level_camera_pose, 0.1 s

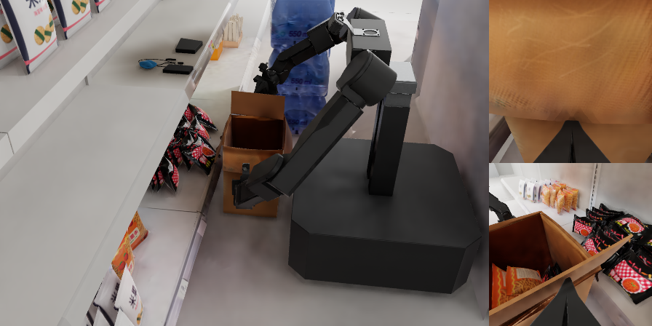R 39 983 1915, -64 33 -70, -74 0 67, 0. L 10 1151 1598, 6 7 100, 100 0 -6, 0. Camera 1371, 0 56 83, 100 0 0
R510746729436533430426500567000 L502788650506507600600500494000

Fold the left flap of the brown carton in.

R510744719440540431425502566000 L501784646505505600600500495000
